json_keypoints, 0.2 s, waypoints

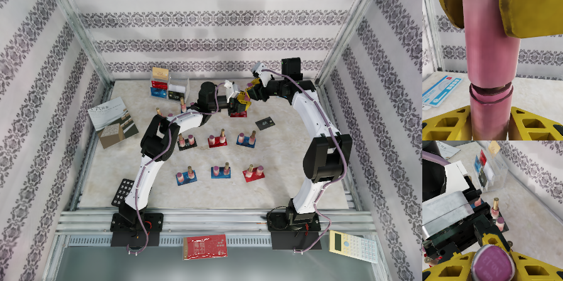R 459 -139 260, 46 73 -50, 85 -52 2, 23. L 458 -143 186, 8 -100 -1, -100 -8 2, 24. Camera -174 0 957, 50 1 -87, 0 -100 -2
{"right": {"points": [403.5, -227.3, 320.0, 440.3, -127.9, 259.8, 477.2, -150.5, 260.6]}, "left": {"points": [448.5, -23.8, 187.2, 436.2, -145.2, 186.0, 480.1, -141.6, 185.2]}}

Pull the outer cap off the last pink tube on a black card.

{"right": {"points": [401.8, -227.5, 360.3, 448.6, -130.6, 306.1, 466.0, -140.5, 307.2]}, "left": {"points": [448.0, -23.1, 157.8, 447.4, -143.3, 150.2, 467.2, -141.6, 148.2]}}
